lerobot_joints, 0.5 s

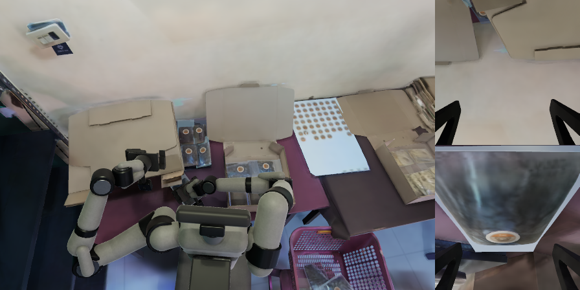R joints -40 15 -88 -104 -101 -27 -52, 290 168 46, 38 38 -84, -68 74 2, 89. L joints 52 72 127 -141 6 -66 -67, 281 252 415, 79 -3 -61, 0 100 -4, 89. Camera -181 -17 1263, 51 3 -86, 7 -100 1
{"right_j1.pos": -40.0, "right_j2.pos": 15.1, "right_j3.pos": -87.6, "right_j4.pos": -104.1, "right_j5.pos": -101.4, "right_j6.pos": -27.1, "right_j7.pos": -52.5, "right_grip.pos": 99, "left_j1.pos": 51.5, "left_j2.pos": 71.6, "left_j3.pos": 127.1, "left_j4.pos": -140.8, "left_j5.pos": 6.5, "left_j6.pos": -66.4, "left_j7.pos": -67.4, "left_grip.pos": 99}

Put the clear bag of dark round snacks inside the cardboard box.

{"right_j1.pos": -39.4, "right_j2.pos": 14.5, "right_j3.pos": -87.7, "right_j4.pos": -102.7, "right_j5.pos": -102.3, "right_j6.pos": -27.2, "right_j7.pos": -52.5, "right_grip.pos": 100, "left_j1.pos": 51.5, "left_j2.pos": 71.6, "left_j3.pos": 127.1, "left_j4.pos": -140.8, "left_j5.pos": 6.5, "left_j6.pos": -66.4, "left_j7.pos": -67.4, "left_grip.pos": 100}
